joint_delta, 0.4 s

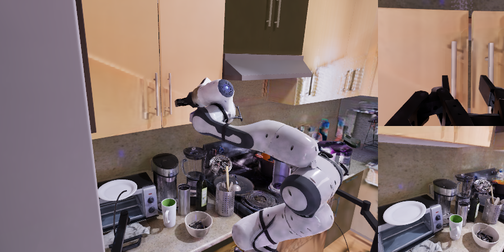R joints -5 -46 9 -126 -5 152 11, 475 54 733, 95 -6 -31, 6 100 0, 45. Camera -437 655 926, 79 -56 -27, -58 -82 0

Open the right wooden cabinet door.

R469653515607492541503501
